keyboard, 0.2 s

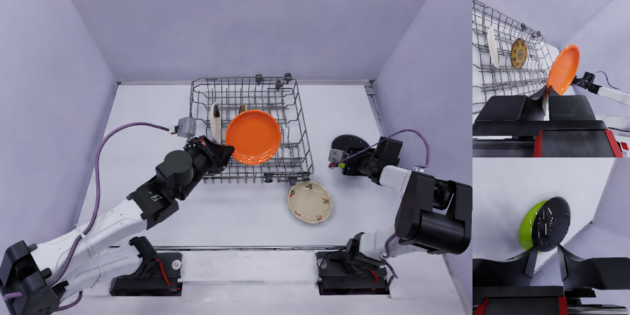R 446 808 469, -9 73 67, 9 -67 74, 46. L -17 599 377, 50 14 85, 68 -67 -29, 5. Camera 858, 1 86 50, 100 -1 0

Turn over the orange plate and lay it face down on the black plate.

R> d5 r29 w22 i6 q1 l2 L> x5
